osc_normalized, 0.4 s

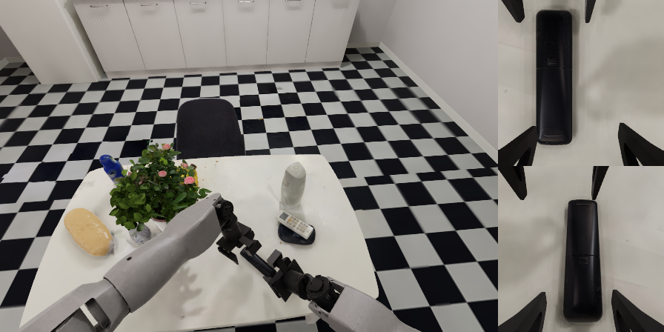R 426 -11 36, 48 55 -68, 76 -65 1, 55. L 481 83 50, -28 -30 -91, -75 66 1, 66. Base. Camera 159 59 862, 66 0 -75, 0 -100 0

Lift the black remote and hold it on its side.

[0.001, 0.000, 0.002, 0.000, 0.000, 0.000, -0.25, 0.064, -0.057, 0.005, -0.009, -0.001, 0.005, -0.47, 0.000, 0.000, 0.000]
